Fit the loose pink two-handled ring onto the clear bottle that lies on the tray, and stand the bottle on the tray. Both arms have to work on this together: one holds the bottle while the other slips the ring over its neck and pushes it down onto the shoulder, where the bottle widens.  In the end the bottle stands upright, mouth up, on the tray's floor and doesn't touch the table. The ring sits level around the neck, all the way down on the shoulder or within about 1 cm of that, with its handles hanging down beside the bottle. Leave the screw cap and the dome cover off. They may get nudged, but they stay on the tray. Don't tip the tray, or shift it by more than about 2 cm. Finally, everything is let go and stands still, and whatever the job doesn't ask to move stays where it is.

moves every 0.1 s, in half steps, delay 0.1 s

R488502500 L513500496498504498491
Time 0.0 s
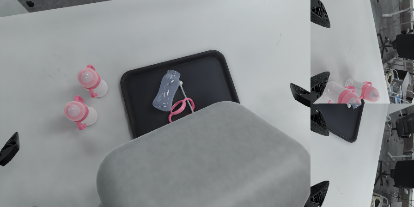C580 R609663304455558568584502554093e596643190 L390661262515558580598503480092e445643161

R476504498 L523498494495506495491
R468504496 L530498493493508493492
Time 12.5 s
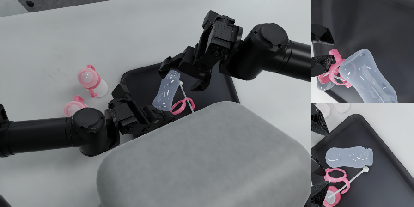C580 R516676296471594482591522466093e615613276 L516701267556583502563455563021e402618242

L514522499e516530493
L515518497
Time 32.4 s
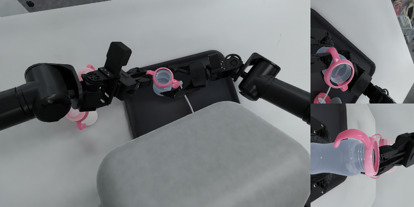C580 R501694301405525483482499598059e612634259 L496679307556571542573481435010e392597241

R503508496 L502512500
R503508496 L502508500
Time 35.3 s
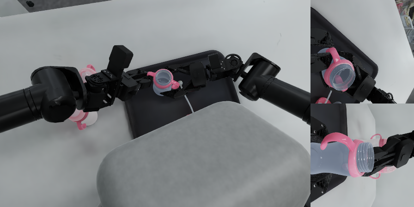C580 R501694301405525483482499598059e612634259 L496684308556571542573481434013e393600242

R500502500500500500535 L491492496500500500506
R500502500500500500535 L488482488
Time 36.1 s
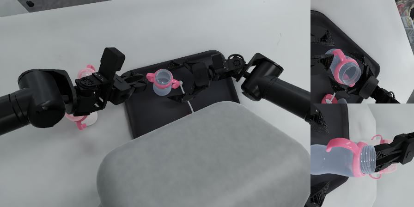C580 R505694301405526483482500598093e613633259 L491679303556572541573481435017e389596236

R525488509 L494470501
R521488506 L496472501
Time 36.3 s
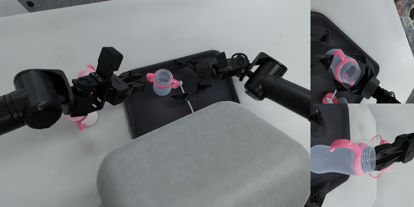C580 R508693302405526483482500598093e615632259 L490678302556572541573481435017e389595235

R519488506 L496472501
R517490505 L498474502
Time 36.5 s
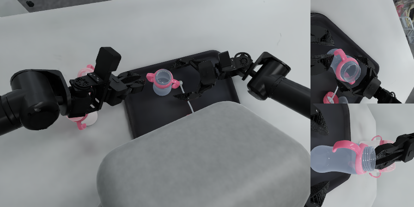C580 R510692302405526483482500598093e616631258 L489676302556572541573481435017e388594233

R517484507 L496470501
R519478508 L496464501
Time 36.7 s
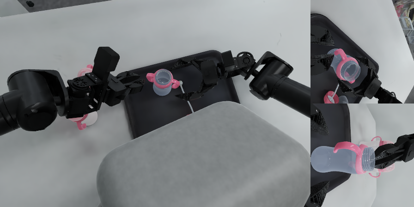C580 R512691303405526483482500598093e617630258 L488674301556572541573481435017e387593232

R521472508 L496458501
R519472506 L496458501
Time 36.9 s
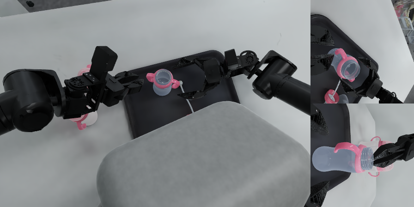C580 R514689303405526483482500598093e618628258 L488672301556572541573481435017e387592231

R519472506 L496460501
R513476505 L497466504
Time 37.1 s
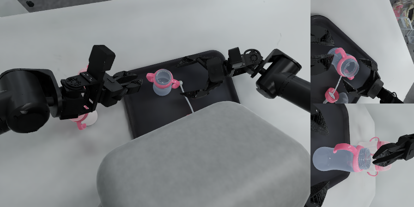C580 R516687303405526483482500598093e621626257 L487669300556572541573481435017e386591230

R505486505 L499476504
R500492502 L501484506
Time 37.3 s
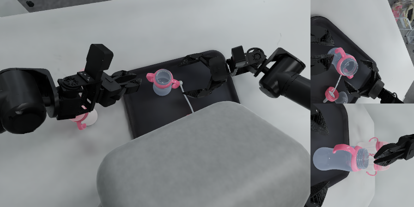C580 R516686303405526483482500598093e621626257 L486668300556572542573481435017e386590229

R500494502 L503488505
R499494504 L503488505
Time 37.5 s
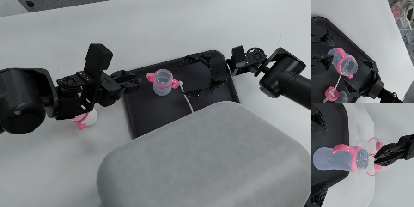C580 R516686303405526483482500598093e621626257 L486668300556572542573481435017e386590229

R499494504 L503488505
R499494504 L503488507
R500496502 L503490505
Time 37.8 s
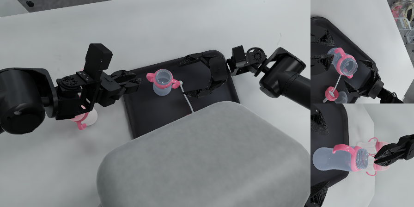C580 R516686304405525483482499598093e621626257 L486667300556571542573481434017e386590229

R500496502 L502494502
hold
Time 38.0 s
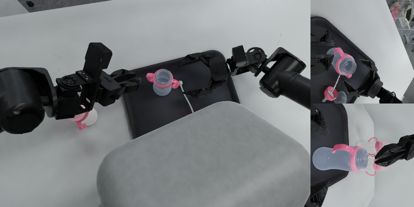C580 R516686304405525483483499598093e621626257 L487667301556571542573481434017e386590229

hold
hold
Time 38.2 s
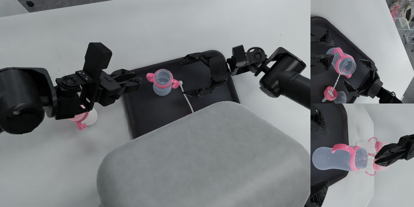C580 R516686304405525483483499598093e621626257 L487667301556571542573481434017e385590229

hold
hold
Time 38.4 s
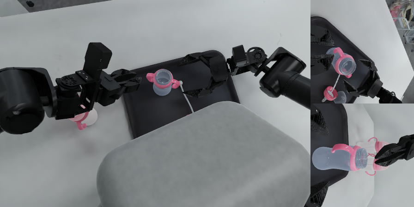C580 R516686304405525483482499598093e621626257 L487666301556571542573481434017e385590229

hold
hold
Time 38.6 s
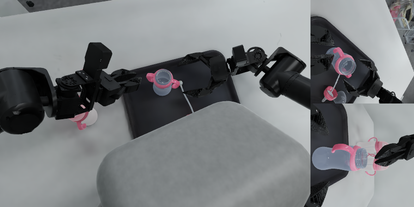C580 R516685304405525483482499598093e621626257 L487666301556571542573481434017e385590229

hold
hold
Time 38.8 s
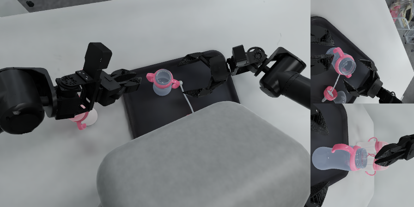C580 R516685304405525483482499598093e621626257 L487666301556571542573481434017e385590229

hold
hold
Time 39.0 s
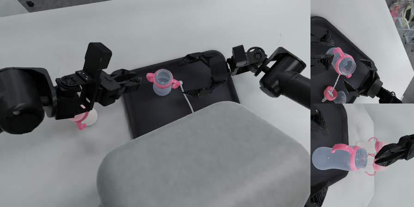C580 R516685304405525483482499598093e621626257 L487666301556571542573481434017e385590229

hold
hold
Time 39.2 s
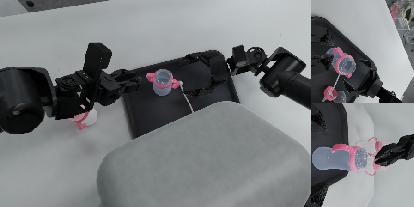C580 R516685304405525483482499598093e621626257 L487666301556571542573481434017e385590229

done
